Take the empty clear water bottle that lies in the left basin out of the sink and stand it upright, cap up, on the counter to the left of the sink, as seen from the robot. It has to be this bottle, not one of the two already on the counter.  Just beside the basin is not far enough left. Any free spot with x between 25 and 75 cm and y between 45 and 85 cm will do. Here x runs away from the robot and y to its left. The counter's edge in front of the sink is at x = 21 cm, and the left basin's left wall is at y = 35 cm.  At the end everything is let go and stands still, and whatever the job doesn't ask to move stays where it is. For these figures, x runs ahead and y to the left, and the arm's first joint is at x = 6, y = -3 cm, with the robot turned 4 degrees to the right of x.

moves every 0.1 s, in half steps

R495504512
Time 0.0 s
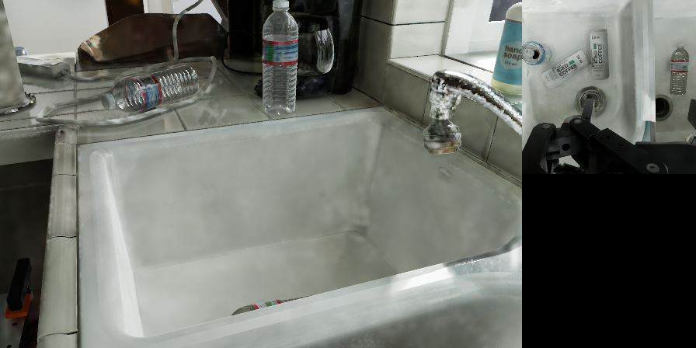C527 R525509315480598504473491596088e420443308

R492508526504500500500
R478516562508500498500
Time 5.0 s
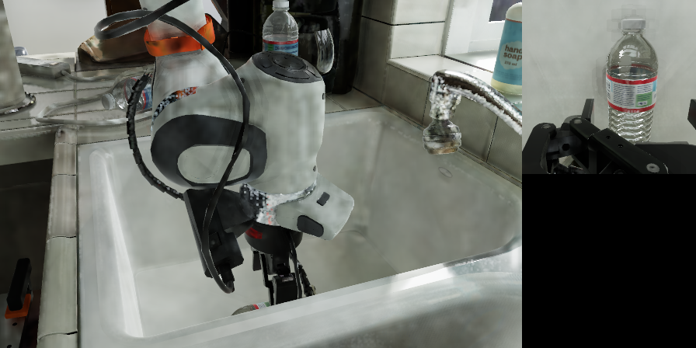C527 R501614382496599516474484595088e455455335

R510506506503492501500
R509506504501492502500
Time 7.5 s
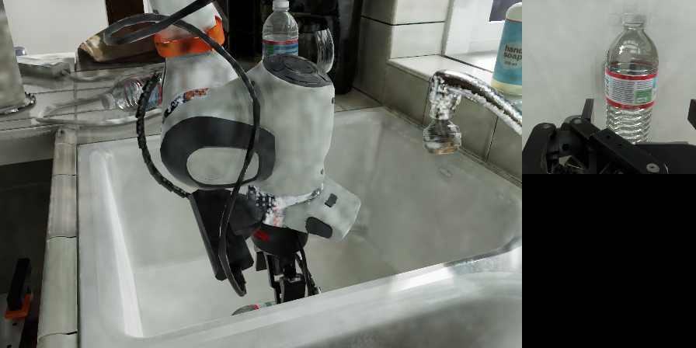C527 R502615383495598517471483594088e456456335

R498548508
R499572514
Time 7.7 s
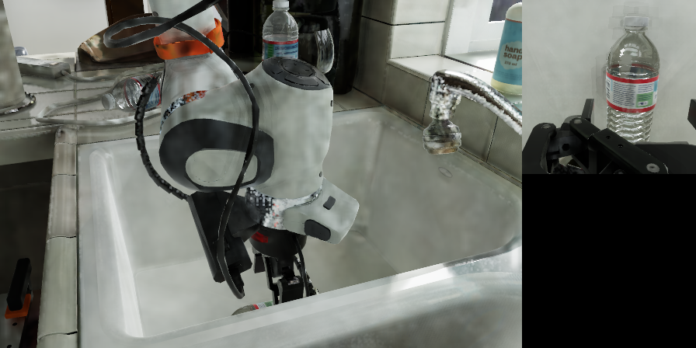C527 R501616382494599516470483594088e457457336

R501594521
R506608526
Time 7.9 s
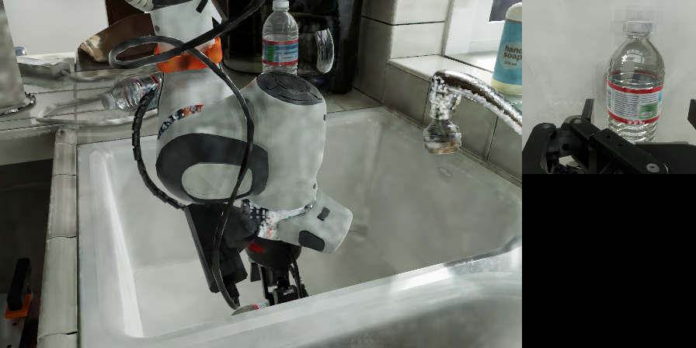C527 R500621383494599515470484594088e461460338

R509604527
R514596527
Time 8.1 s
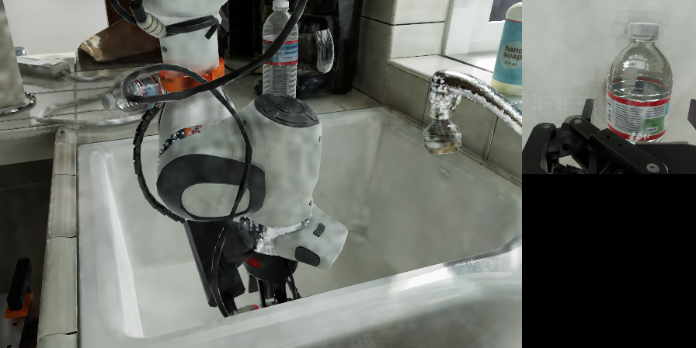C527 R499628384494599515470484594088e466464340

R516576523
R517556520
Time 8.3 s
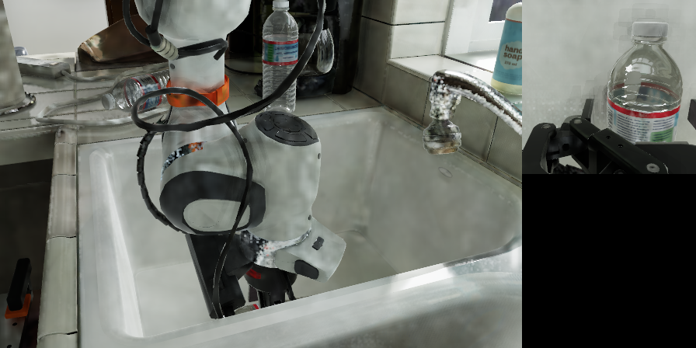C527 R499632384493599515471484594088e469468341

R517538518
R515524514
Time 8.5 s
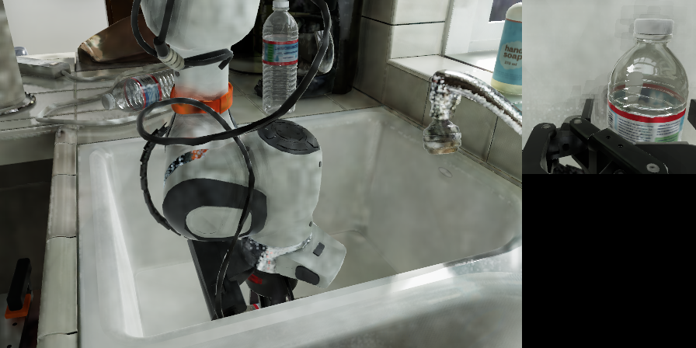C527 R500634385493599515471484594088e471470342

R514518512
R513516511
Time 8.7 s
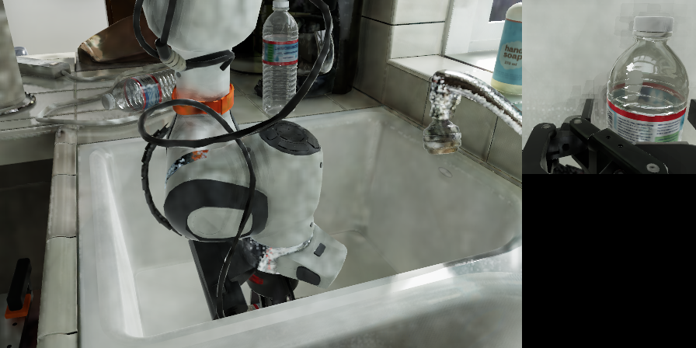C527 R500634385493599515471483594088e471470342

R511516510502500496460
R511516510503500498460
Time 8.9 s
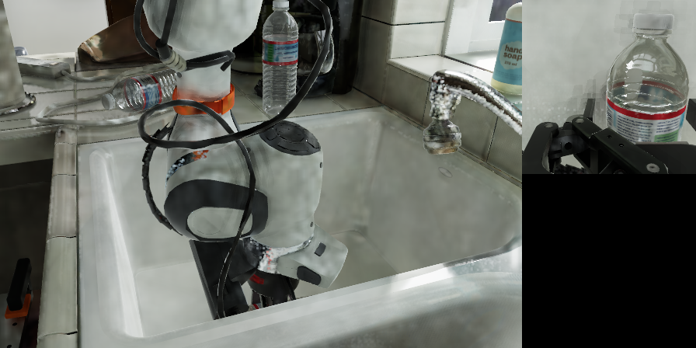C527 R501634386494599516471483594081e472471342

R508516509503502498460
R506512506502502499460
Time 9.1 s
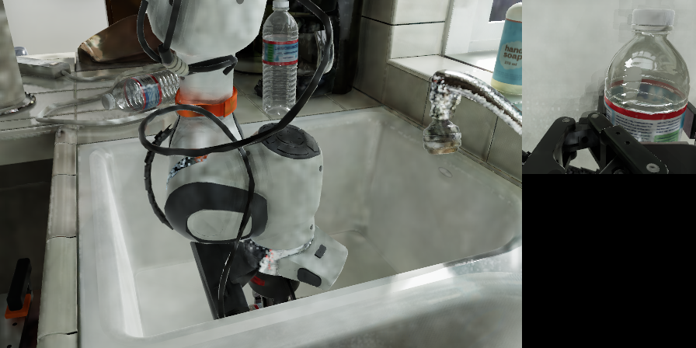C527 R501635386494598516471483594066e472472342

R504508502502500499460
R500506500500500500460
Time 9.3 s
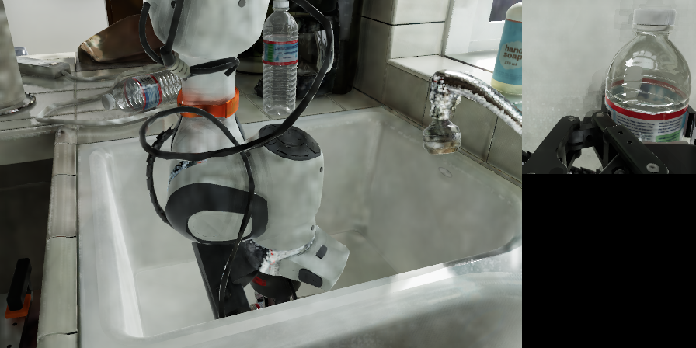C527 R502635387495598517471482594060e473472342

R499506498498500501460
R499506498498500501460
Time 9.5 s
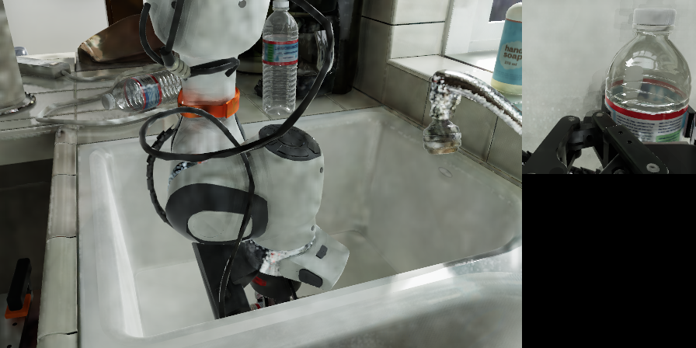C527 R502635387495598517471482594060e473472342

R499506498
R498506497
R498506497
R498506497
R498506497
R498506497
R498506497
R498506497
R498506497
R498506497
R498506497
R498506497
R498492497
R498478497
R497438499
R495398503
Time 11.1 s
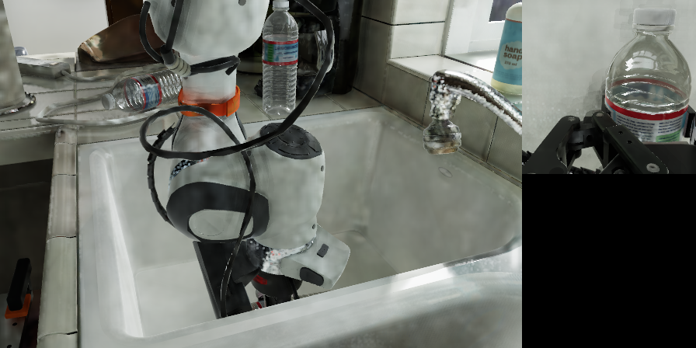C527 R502634387495598518471482594060e472471341

R491348508499502503490
R482308513500504504490
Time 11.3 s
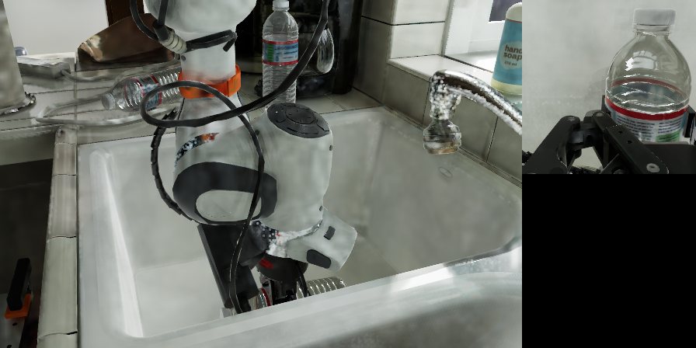C527 R504626389494598518470481593060e467466340

R469286518506516515490
R460278519513526525490
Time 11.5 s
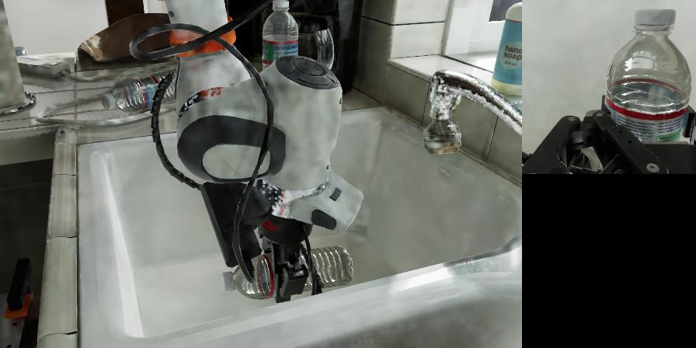C527 R504612393492597521473477594060e457457337

R454292520520540537490
R455310522526548547490
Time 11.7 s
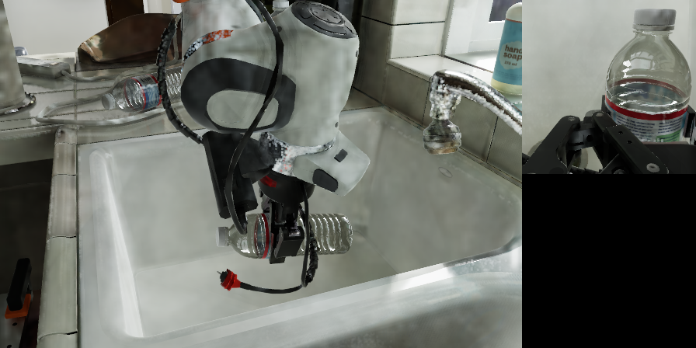C527 R502598397485595529484469594060e448451331

R456334524530552554490
R461352532532554558490
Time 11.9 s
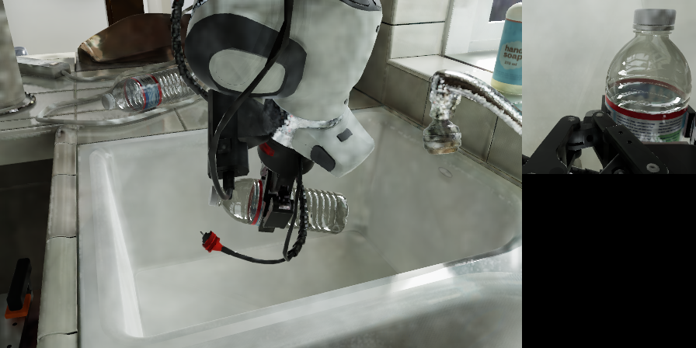C527 R499586399477589539501460592060e441448327

R464362542533556560490
R463368552531556561490
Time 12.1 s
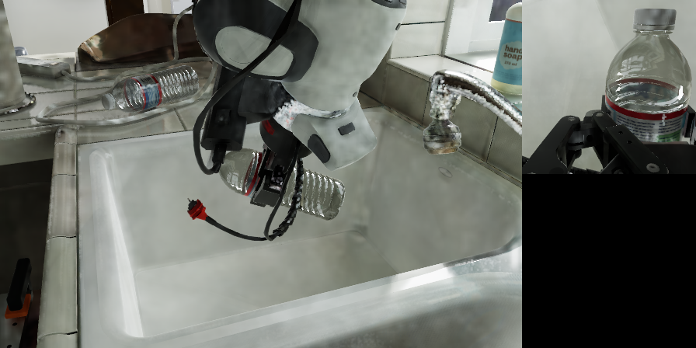C527 R498577403472581551519453586060e438446325

R461370560531554561490
R459372564532554562490
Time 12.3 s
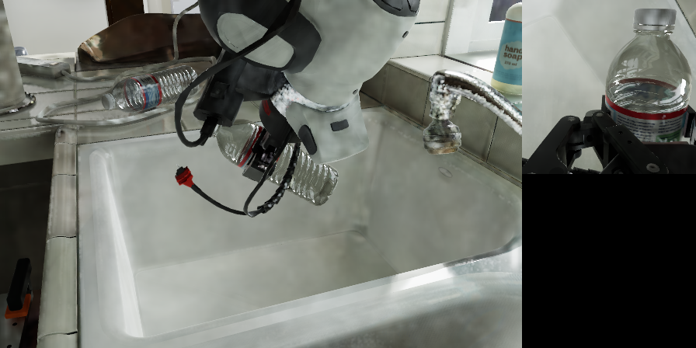C527 R497569409469572562537449577060e436446323

R457374569532552562490
R456376570533552564490
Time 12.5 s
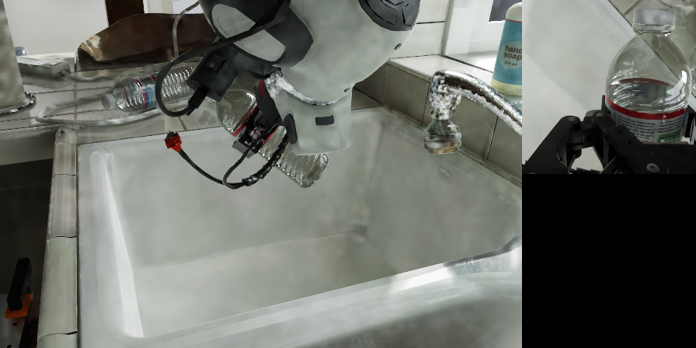C527 R496562414468563571550448569060e435445322

R451382573533552564490
R445388577533552564490
